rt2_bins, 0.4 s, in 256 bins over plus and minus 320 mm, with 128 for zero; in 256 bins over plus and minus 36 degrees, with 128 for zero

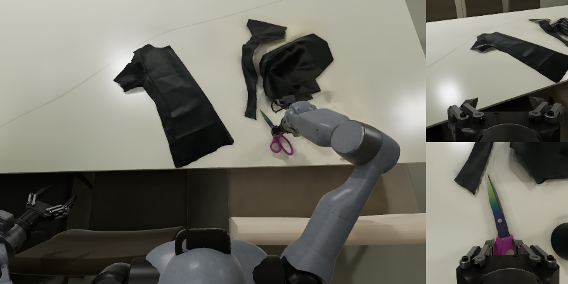R 579 -286 25, 26 7 -96, 24 -97 -1, 32. L 294 455 230, 76 -31 -57, -37 -93 3, 90. Camera -15 -19 1259, 41 0 -91, -2 -100 -1

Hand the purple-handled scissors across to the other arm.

0 128 128 136 128 128 129 255 128 128 128 128 128 128 0
